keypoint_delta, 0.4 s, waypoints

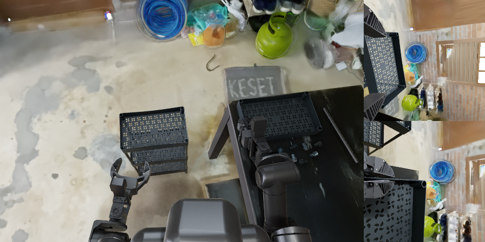R 245 1112 478, -16 54 82, 99 5 15, 6. L -198 1073 310, 13 27 95, 99 -1 -14, 94. Camera 1885, -1 92 40, 100 1 0

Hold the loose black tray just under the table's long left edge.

R502500500507500502495499500
